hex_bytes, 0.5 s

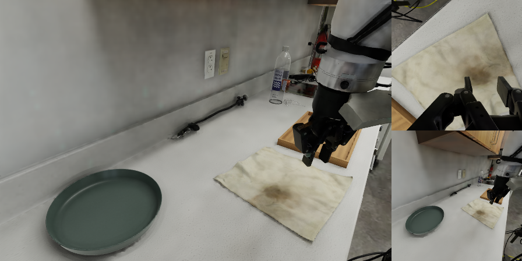R 260 270 420, 4 99 14, -96 8 -26, 38. Camera 440, 1 45 89, 100 -3 0

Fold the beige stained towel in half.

5C188A9BE8818A9ABF914
